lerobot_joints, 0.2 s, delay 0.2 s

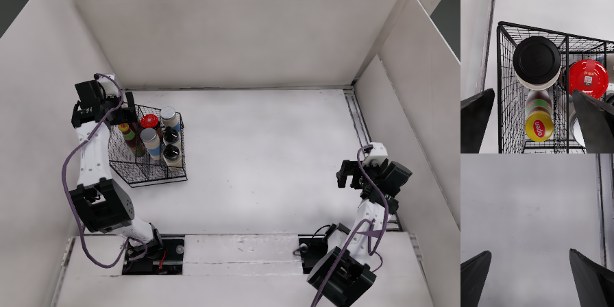R joints -41 44 30 -26 -35 -25, 228 -388 133, 83 2 -56, 2 -100 0, 91. L joints 18 90 88 -39 9 8, 410 419 234, 75 8 -66, 12 -99 1, 92. Camera -147 33 940, 49 0 -87, -1 -100 -1
{"right_j1.pos": -41.3, "right_j2.pos": 43.9, "right_j3.pos": 30.4, "right_j4.pos": -26.0, "right_j5.pos": -35.0, "right_j6.pos": -25.2, "right_grip.pos": 100, "left_j1.pos": 18.2, "left_j2.pos": 90.2, "left_j3.pos": 88.0, "left_j4.pos": -39.0, "left_j5.pos": 8.8, "left_j6.pos": 7.6, "left_grip.pos": 100}

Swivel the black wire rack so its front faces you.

{"right_j1.pos": -41.3, "right_j2.pos": 43.9, "right_j3.pos": 30.4, "right_j4.pos": -26.0, "right_j5.pos": -35.0, "right_j6.pos": -25.2, "right_grip.pos": 100, "left_j1.pos": 15.7, "left_j2.pos": 93.1, "left_j3.pos": 86.1, "left_j4.pos": -33.2, "left_j5.pos": 7.8, "left_j6.pos": 5.4, "left_grip.pos": 100}
